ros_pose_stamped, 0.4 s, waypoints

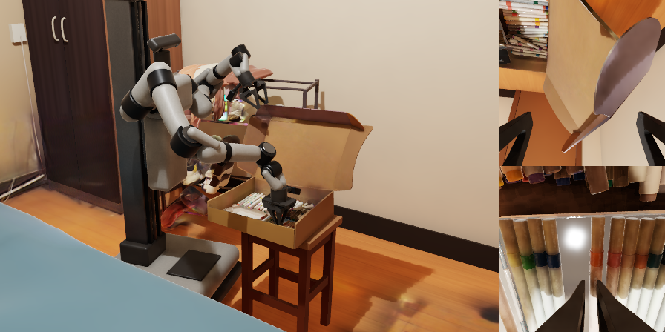R 453 -95 27, 2 3 -100, 95 -30 1, 10. L 279 236 358, 57 -3 -82, 4 100 -1, 89. Camera 894 -1666 829, -31 89 -34, 94 33 0
right_pose: {position: {x: 0.4535, y: -0.0950, z: 0.0273}, orientation: {x: -0.805, y: -0.593, z: -0.018, w: 0.005}}
right_gripper: {position: 0.0097}
left_pose: {position: {x: 0.2789, y: 0.2356, z: 0.3583}, orientation: {x: 0.017, y: 0.954, z: -0.008, w: 0.299}}
left_gripper: {position: 0.0893}

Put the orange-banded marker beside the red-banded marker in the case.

right_pose: {position: {x: 0.4496, y: -0.0973, z: 0.0335}, orientation: {x: -0.805, y: -0.593, z: -0.014, w: 0.013}}
right_gripper: {position: 0.0099}
